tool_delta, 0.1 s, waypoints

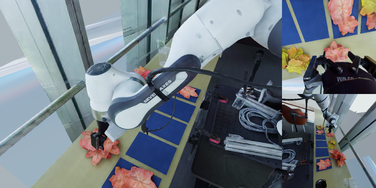R -124 601 366, -3 100 -6, -62 -7 -79, 90. Camera 682, 0 68 73, 100 0 0

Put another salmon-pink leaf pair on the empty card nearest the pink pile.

R504495523498496502499
